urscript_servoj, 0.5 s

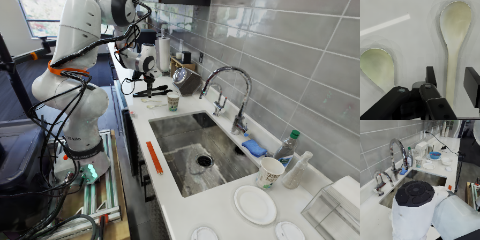R joints 48 27 5 -118 2 153 68, 366 505 64, 2 13 -99, 31 94 13, 33. Camera 126 -602 628, 33 76 -56, 93 -36 6
servoj([0.8328, 0.4784, 0.0944, -2.0633, 0.0332, 2.6681, 1.1824])
rq_move(158)

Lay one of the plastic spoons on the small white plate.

servoj([0.8448, 0.5901, 0.0853, -1.9907, 0.0268, 2.7318, 1.1862])
rq_move(157)
